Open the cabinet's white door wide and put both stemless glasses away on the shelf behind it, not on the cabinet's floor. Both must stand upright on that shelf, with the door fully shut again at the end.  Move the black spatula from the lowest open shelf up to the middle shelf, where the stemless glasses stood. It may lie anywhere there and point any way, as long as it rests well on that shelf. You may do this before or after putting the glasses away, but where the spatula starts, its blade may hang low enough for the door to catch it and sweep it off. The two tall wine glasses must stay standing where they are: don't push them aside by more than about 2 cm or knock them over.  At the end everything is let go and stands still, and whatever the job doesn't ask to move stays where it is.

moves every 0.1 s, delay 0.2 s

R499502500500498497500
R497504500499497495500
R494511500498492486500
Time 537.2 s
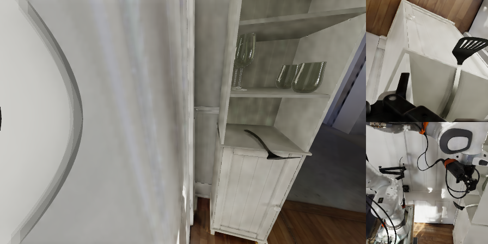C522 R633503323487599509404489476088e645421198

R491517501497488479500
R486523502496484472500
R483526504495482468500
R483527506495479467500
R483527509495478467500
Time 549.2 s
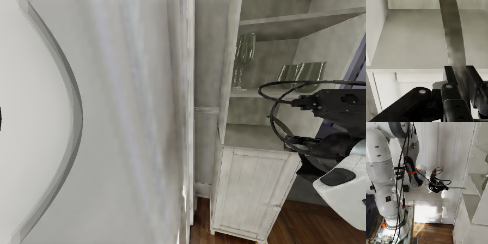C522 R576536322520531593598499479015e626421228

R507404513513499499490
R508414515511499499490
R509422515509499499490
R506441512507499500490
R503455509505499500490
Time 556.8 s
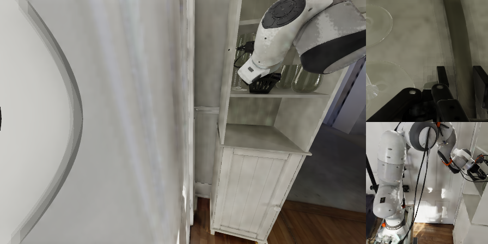C522 R589515396538554575589500454028e628430260

R489477465
R484477454
R479473442
R476470435498501498500
R473467428498498498500
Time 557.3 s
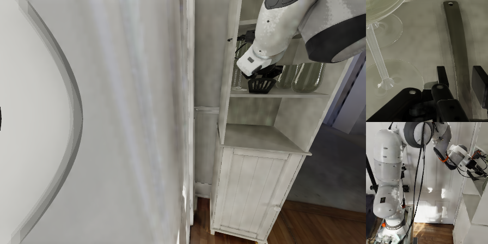C522 R583507387538553576588502453028e628427253

R467466423498495498500
R480478420499491497500
R494491421499489496500
R512517429500487496530
R523538436499486497530
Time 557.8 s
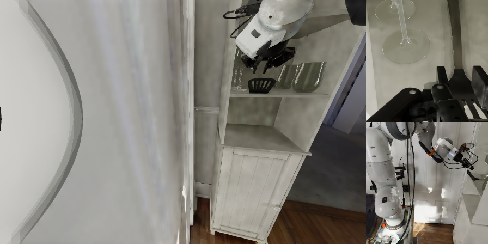C522 R571497363534551579592502460028e629421236

R533559450500489499527
R539573461500491500517
R540584474500495501508
R539591484499497501500
R535596493
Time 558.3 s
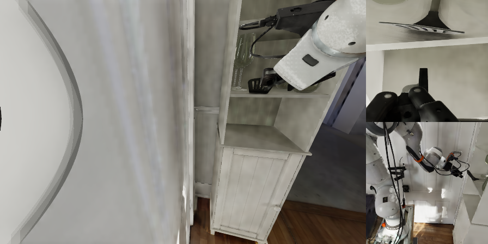C522 R580518346524549584596499473059e632419226

R531600499497500502500
R530603503498502502500
R529605505498502502500
R528607505498502501500
R529608506498502501500
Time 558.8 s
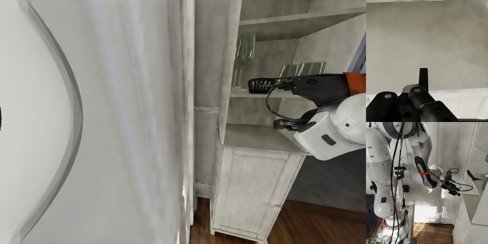C522 R593552343522549585597500475059e628425245

R529609507498503501500
R529610508499503500500
R529611509
R530612508
R529611507
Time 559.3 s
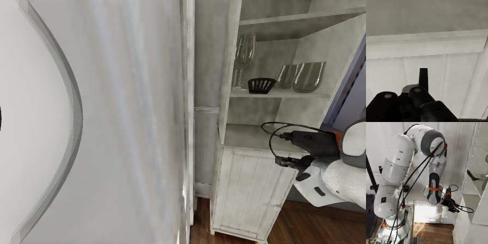C522 R605589344523550584596501473059e623444274

R528610506500500499500
R526608505500498499500
R525606504501497498500
R525605504501496498500
R525604504501496497500
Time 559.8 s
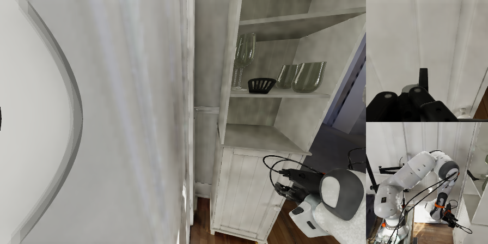C522 R615626344522552583596502473059e621475294

R524600506502495497500
R524596508502495497500e482598494
R520583514502496497500e481586488
R516571520502496498500
R509554526501496498500
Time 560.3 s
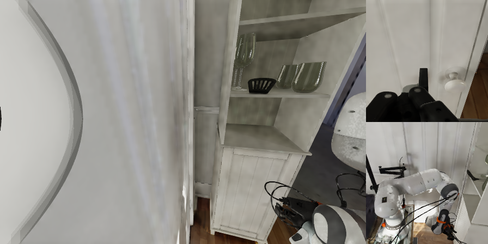C522 R625661344520552583597501476059e619506298

R507541531501497498500e490545486
R507529529500498498500e490533487
R506521525500498498500
R505515518
R505511512
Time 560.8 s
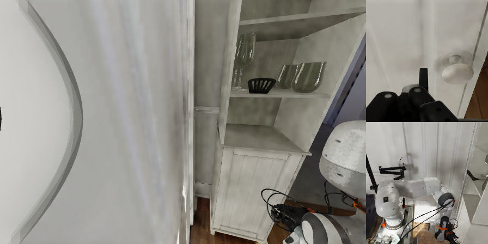C522 R627675352517551584598502479059e617522295

R506508506e488511492
R506505503e487508493
R505503502
R504502502
R505502502
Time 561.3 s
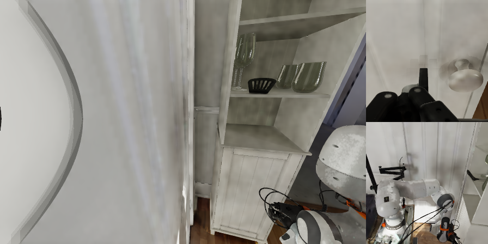C522 R627677354517551585598502479059e616526293

R505501502
R503501501
R502501500
hold
hold
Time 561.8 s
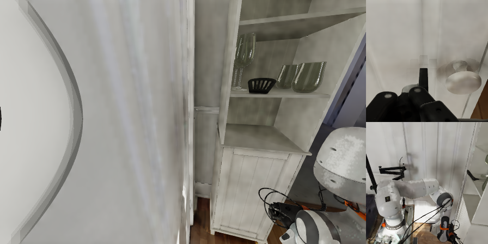C522 R628677355518550585598500480059e614526292

hold
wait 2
R500500500500500500460
R500500501500500500460
R500500501500500500460
R500500500500500500460
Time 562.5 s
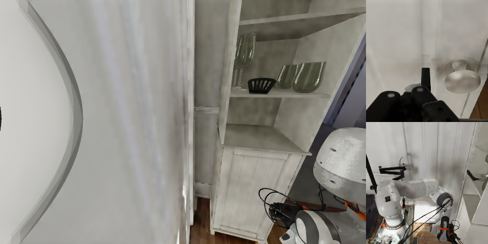C522 R628678355518550585598500480045e614527292

R500500498500500500465
R498500497500501500468
R496500490500503500468
R494500484500504500467e490498497
R490500472499508500490e487496496
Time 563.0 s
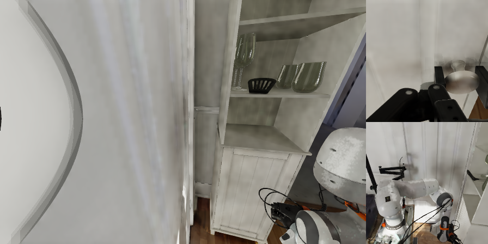C522 R628678355518550584598500479033e613527292

R486500462499511501490
R480500451498514501490
R476500444498515501490
R470500440497516501490
R466500439496516501490
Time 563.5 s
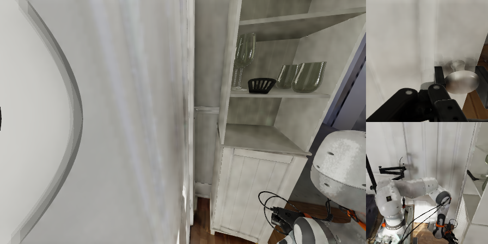C522 R625678344530550581594500465033e609526290

R462500441495516501490
R460500443495516501490
R457499446495515500490e480500488
R455499449496514500490e477503485
R453499453497514499490
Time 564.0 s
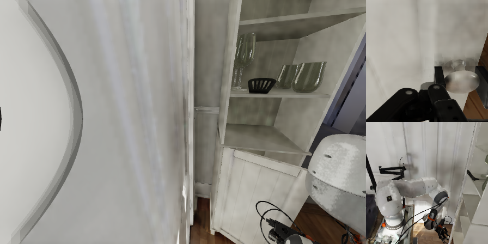C522 R613678324548553570581502442033e603526287

R452499456497514498490
R455499463497513497490
R458499468497511497490e478511479
R468499477497508497490e478508480
R475499483497504496490
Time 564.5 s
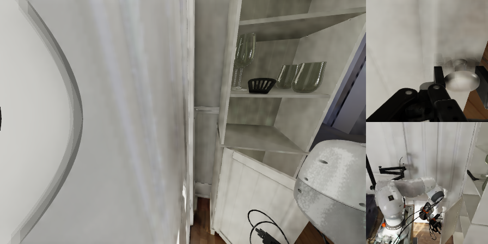C522 R597678308560557556566503425033e597528282

R484499489497500496490
R491499493497498497490
R495499496497497497540
R496499496497497497540
R496493496497497497540e490492496
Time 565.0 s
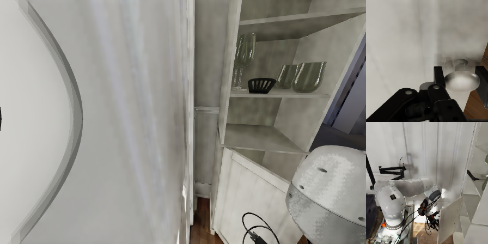C522 R592678305564556552561504421033e592529278

R497486497497497497540e488484497
R499467497498497498537
R500449499498496499527
R503426499497495500519
R507409499497495501509
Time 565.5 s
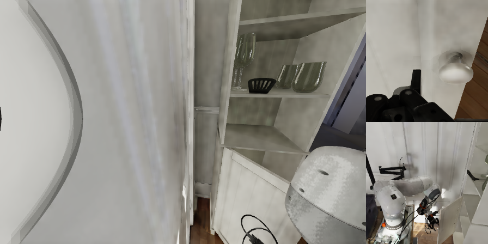C522 R590675302564557553563501423079e590523278

R511397497497494502500e501386515
R514390495497493503500e508378509
R517389494496490504500
R520389494496487504500
R523394495495483504500
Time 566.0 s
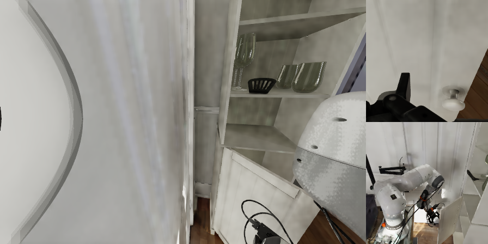C522 R587646303558559556570499429088e589495281

R523398497494478505500
R523407500493473504500
R523413502493470503500
R523424504494468502500
R522433506495468501500
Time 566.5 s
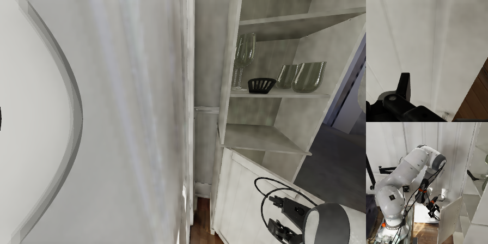C522 R590616304538566564586501448088e599461277

R521445506496470500500
R519453507497472499500
R516464505498478499500
R513471504499484498500
R509479501500490498500
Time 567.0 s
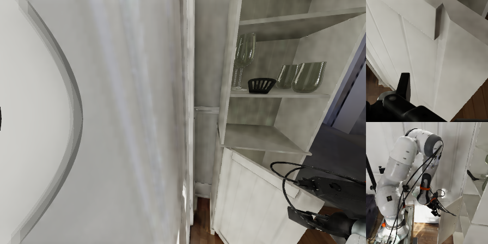C522 R594600307512571569598501481088e612441268

R506485500501493498500
R505489500501495499500
R505491500500496499500
R505492500500497499500
R506492501
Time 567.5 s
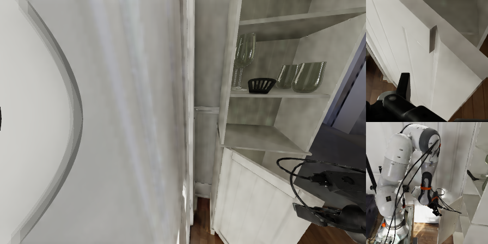C522 R595597307508571570599501488088e616436265

R506492501
R505494501
R503496500
hold
hold
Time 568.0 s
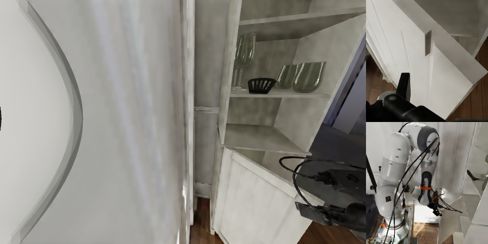C522 R597595307507571570599500490088e618435263

R499502500
R499502500
R499502500
R499502500
R499502500
R499502500
R499502500
R499502500
R496502501
R493502502
R485502505
R477502506
R466503503
R459504498
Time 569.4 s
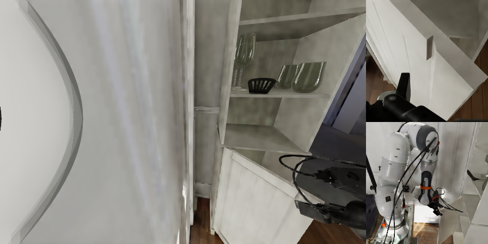C522 R595594309506571570600500491088e617435262

R450505488500500499500
R445505480500499499500
R438504477
R434503477501498500500
R433502480502498499500
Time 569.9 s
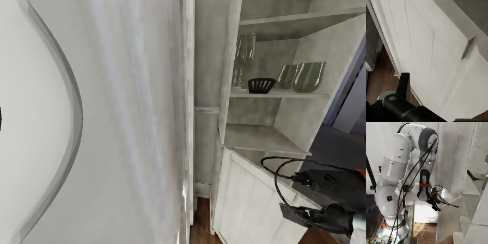C522 R579594304505572569600500492088e612437262

R433502482502498499500
R435503486
R437504488501499498500
R444503492
R449501494501500498500
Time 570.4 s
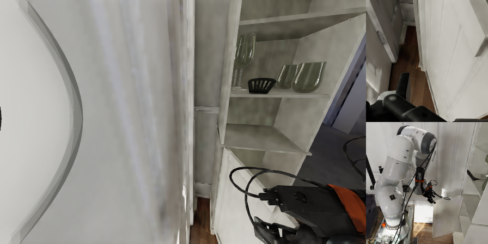C522 R554594297501571570600502496088e604440260

R462490496
R471479497
R489462500502502498500
R502448504503502498500
R523436513506504498500
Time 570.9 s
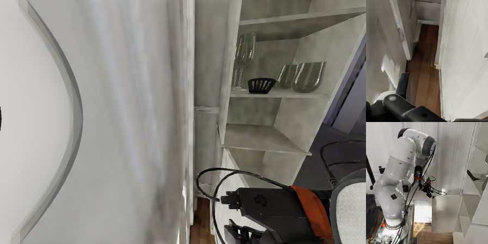C522 R539590295501572570600501498088e601441259

R541430519508505498500
R558428525510507498500
R569429527512508498500
R574429530513509497500
R575430531513510497500
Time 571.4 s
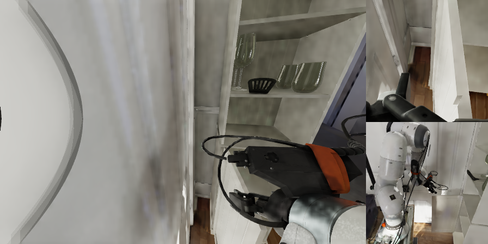C522 R549568305506564577600501492088e612430248

R574430534513512496500
R572431537513513496500
R570432538514514496500
R570433539514515495500
R570433540514515495500
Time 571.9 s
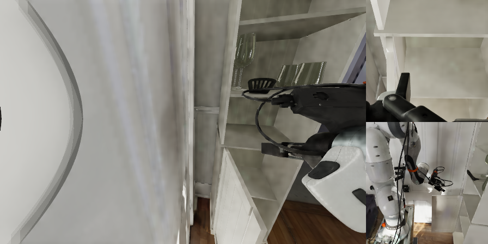C522 R573544322519550585598499479088e626421231

R569434540514516495500
R566434540514516495500
R563434540514515495500
R552433539512516495500
R542431538510518496500
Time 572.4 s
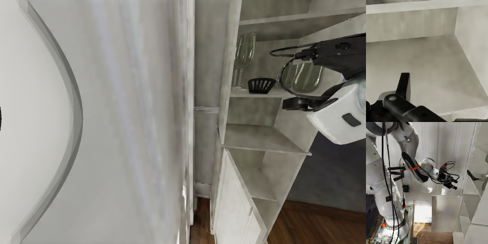C522 R598520339538533586592499460088e634419221

R529436537507519497500
R520443536504520498500
R514460536501517499500
R511477537499513500500
R510494531498509501500
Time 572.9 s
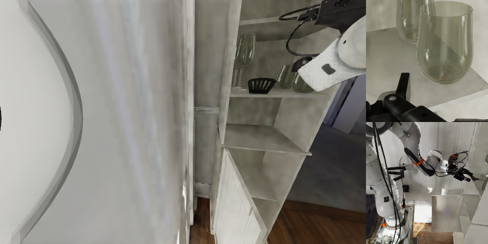C522 R610495353556521580582501442088e635419221

R509504525497507501500
R505506515498505500500
R501505507498503500500
R499503503
R499502501
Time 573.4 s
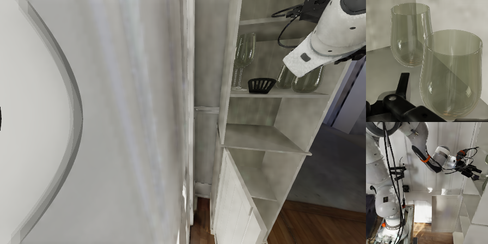C522 R613493362561522576578500438088e634419227

hold
hold
hold
R500502499
R499502499
R499501498
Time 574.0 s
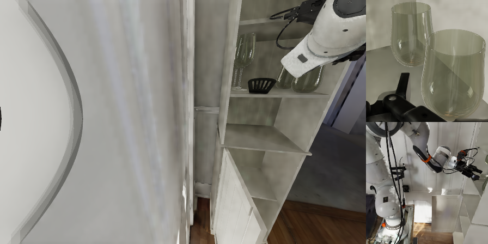C522 R613493363561522576578500437088e633419229

R498500498
R499499498
hold
hold
hold
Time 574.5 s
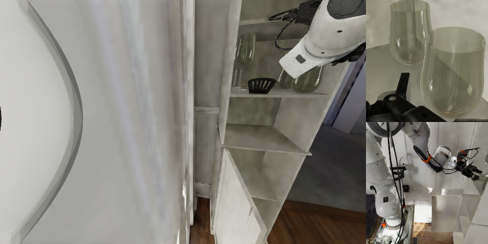C522 R613494362562523575577500436088e633419229

hold
R502500501
R504501503
R509503509
R514505515
R520508522
R522510529
R521511532
R520512533
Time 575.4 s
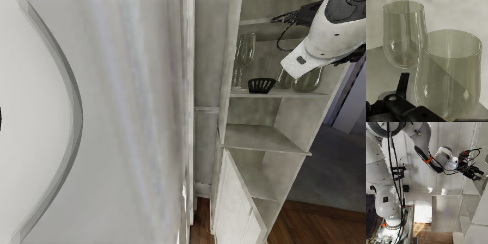C522 R618495365564523574576499435088e633420231

R517511530
R514511527501498502500
R509509523502498502500
R506508519502497502500
R503507516502497502500
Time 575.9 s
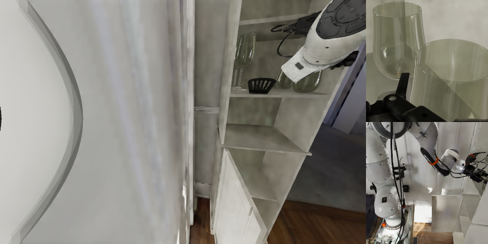C522 R625497373565523573575497434088e633420237

R502506513502497503500
R501505510502497503500
R500504509503497503500
R500504508503497502500
R500504507502497502500
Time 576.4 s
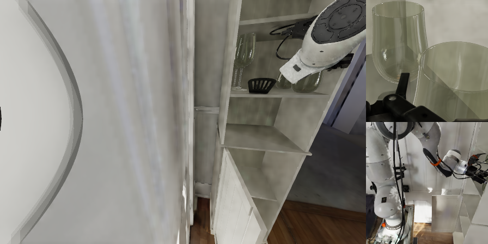C522 R626498376564523573575497434088e633421239

R501504507502497502460
R501504506502498502460
R501503504501499502460
R500502501501499501460
R499501500500500501460
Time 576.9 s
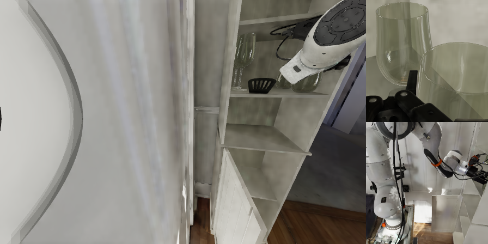C522 R626499377563522575577499436075e633421239

R499500499500500501460
R496498496
R494495493
R488492486500498500490
R482490479500497500490
R476488467500495500490
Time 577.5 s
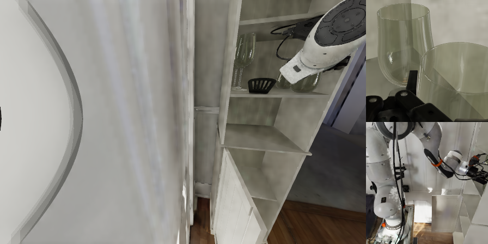C522 R626499378562522575577500437075e633421238

R474486458500494500490
R473485446500491500490
R474484437500487500490
R477484433501485499490
R481484432501484499490
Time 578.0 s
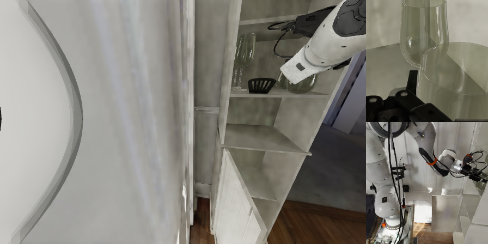C522 R614498368552524582584500446075e635420230

R488484443502487498490
R494485455503490498490
R500486470503495498490
R503488481503498498490
R503489488503499498490
